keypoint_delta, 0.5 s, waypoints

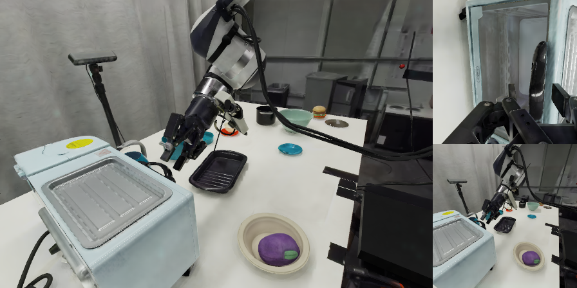R -110 257 415, -48 59 -65, -37 -81 -46, 46. Camera 452, -2 46 89, 100 3 0

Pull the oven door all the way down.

R483512495493496499495495501
